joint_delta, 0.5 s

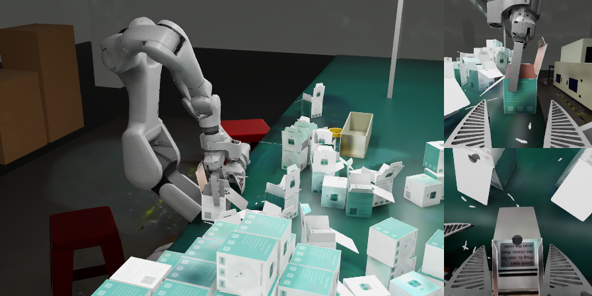R joints 34 -37 -149 -135 158 2 -45, 355 -133 82, 14 1 -99, 11 -99 0, 118. L joints 85 37 38 -69 -33 -37 -62, 330 -29 58, 10 -99 -7, -99 -10 0, 118. Camera 909 -1670 861, -32 88 -34, 94 34 0

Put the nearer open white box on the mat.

R597462482460464426514496 L501499504491507504513500
